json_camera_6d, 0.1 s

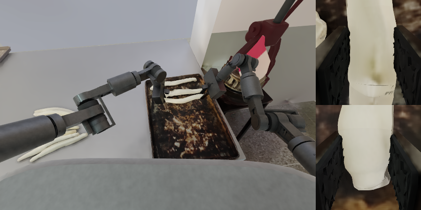R 292 -63 911, -28 49 83, -12 -87 47, 27. L 39 -40 906, 25 43 87, -8 90 -43, 26. Base. Camera 808, -1 -59 -81
{"right": {"position": [0.292, -0.063, 0.911], "rotation": [-0.952, -0.035, -0.303, -0.118, -0.873, 0.472], "gripper": 0.027}, "left": {"position": [0.039, -0.040, 0.906], "rotation": [0.966, -0.035, -0.258, -0.082, 0.900, -0.429], "gripper": 0.026}, "base": [0.000, 0.000, 0.000]}

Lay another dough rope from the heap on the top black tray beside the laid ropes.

{"right": {"position": [0.295, -0.058, 0.921], "rotation": [-0.952, -0.032, -0.304, -0.121, -0.874, 0.471], "gripper": 0.024}, "left": {"position": [0.039, -0.034, 0.916], "rotation": [0.965, -0.040, -0.259, -0.077, 0.901, -0.426], "gripper": 0.023}, "base": [0.000, 0.000, 0.000]}
